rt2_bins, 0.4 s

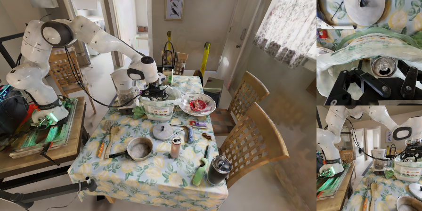R 706 -143 200, 22 18 -96, -88 46 -12, 87. Camera 465 -901 778, 25 75 -62, 95 -31 0

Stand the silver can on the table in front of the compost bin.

0 128 128 128 128 128 128 0
